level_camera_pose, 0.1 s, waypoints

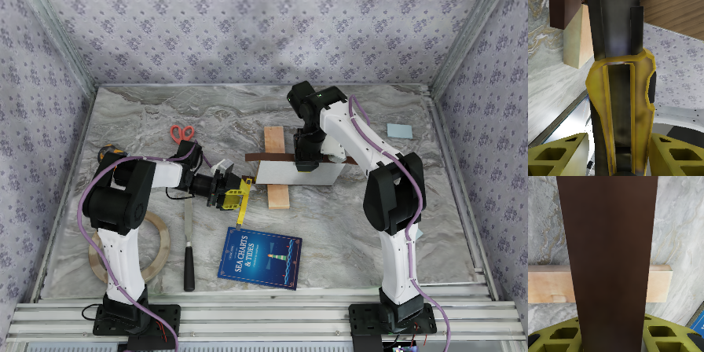R 100 845 520, -12 99 1, 4 1 -100, 22. L -55 893 442, 96 21 -19, 25 -93 25, 35. Camera 971, 0 87 49, 100 0 0
R525711380488599501504501400022 L486723361596521481525407525035

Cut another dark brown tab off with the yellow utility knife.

R525712380488599501504501400001 L486726360595524480529409529000
